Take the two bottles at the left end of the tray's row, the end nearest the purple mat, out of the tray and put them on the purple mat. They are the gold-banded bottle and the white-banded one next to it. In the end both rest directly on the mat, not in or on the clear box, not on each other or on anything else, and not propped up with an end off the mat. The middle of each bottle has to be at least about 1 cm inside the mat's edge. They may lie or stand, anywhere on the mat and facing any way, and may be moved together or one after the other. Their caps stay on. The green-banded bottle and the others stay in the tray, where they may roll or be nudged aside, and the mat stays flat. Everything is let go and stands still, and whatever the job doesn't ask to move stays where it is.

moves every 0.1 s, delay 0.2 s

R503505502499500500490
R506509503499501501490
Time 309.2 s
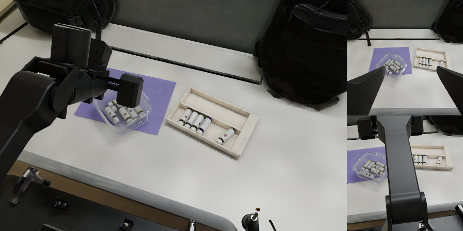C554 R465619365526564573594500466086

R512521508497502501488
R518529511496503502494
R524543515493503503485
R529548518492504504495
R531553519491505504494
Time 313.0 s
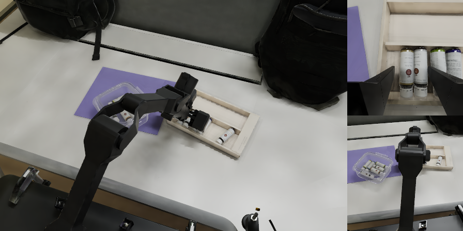C554 R510707402524587542587501450055

R500504501500500501482
R501501501500500500482
R500501500500500500493
R500500500500500500494
R500501499500500500494
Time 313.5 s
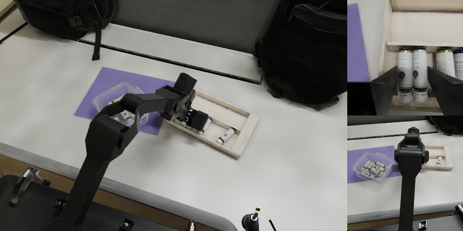C554 R509709403523588542587501450044

R500499500500500500494
R500501500500500500504
hold
R500494500500500500509
R499489499
R500477500
R500468502
R492466517503501498500
R484469531505502497500
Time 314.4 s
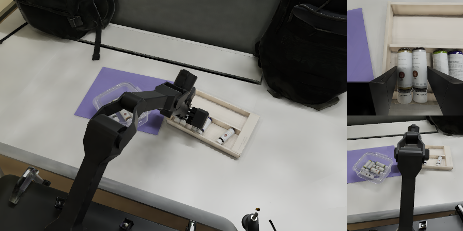C554 R509704403523588542587501450045

R474482546507503496500
R470491553509504495500
R470501554510505494500
R470505554510504494500
R477510543507503495500
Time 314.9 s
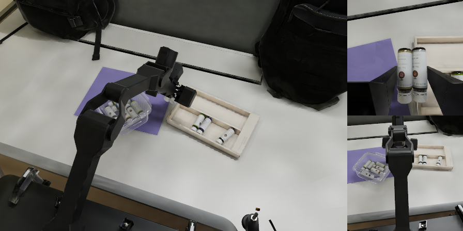C554 R499695422531581549585500447045

R483515532504503497500
R491516519
R495516510
R499512504
R500511501
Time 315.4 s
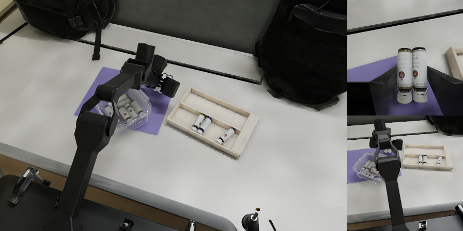C554 R489702439538575554582499443045

R501507502
R501507502
R501506502
R502504503
R501504501
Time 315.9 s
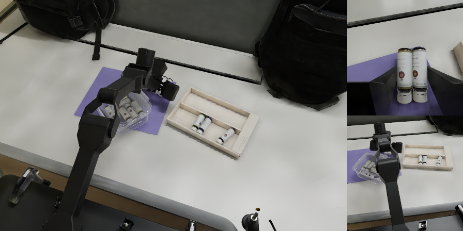C554 R489707440538575554582499443045

R501502500
hold
hold
R500500500500500500514
R500500500500500500511
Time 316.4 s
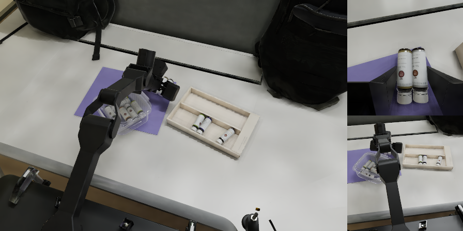C554 R490708440538575554582499443045

R500497500500499500505
R500495500
R501486500
R500478500
R499468496
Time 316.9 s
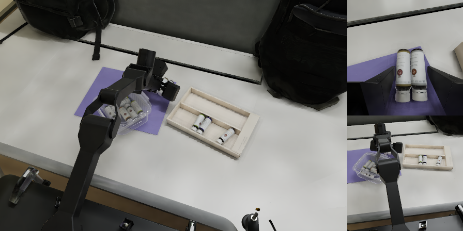C554 R490708440538575554582499443054

R498462492
R497466487
R496471484
R497482487
R498488491
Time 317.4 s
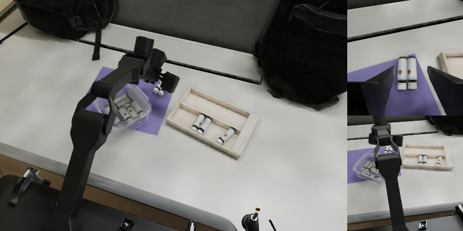C554 R489694437538575555582499443054

R499494496
R500497499
hold
hold
hold
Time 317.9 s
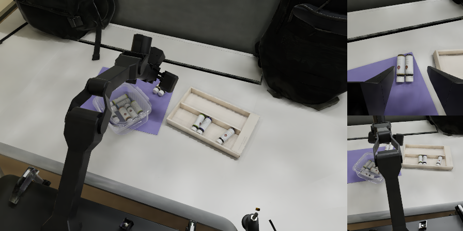C554 R488688433538575554582499443054

hold
hold
hold
hold
hold
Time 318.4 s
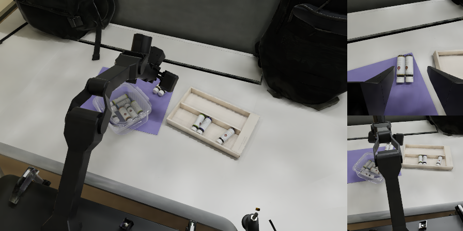C554 R488688433538575555582500443054

hold
hold
hold
hold
hold
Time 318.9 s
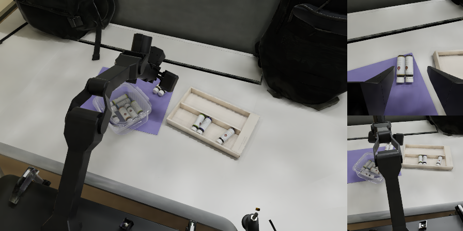C554 R488688433538575555582500443054

hold
hold
hold
hold
hold
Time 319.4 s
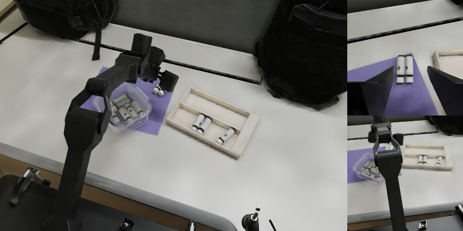C554 R488688433538575555582500443054

done
